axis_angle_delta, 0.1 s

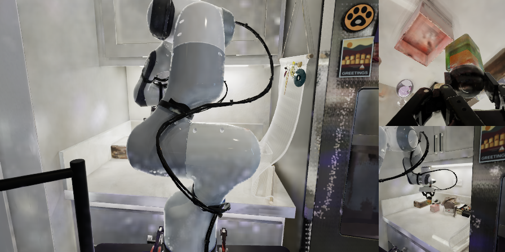R 684 173 144, 38 17 -91, -39 92 1, 45. Camera -408 3 414, 98 0 -21, 0 -100 0

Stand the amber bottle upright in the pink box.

position: 2.2 -5.1 0.8; rotation: 0.12 -0.23 0.97 13.6; gripper: 0.5
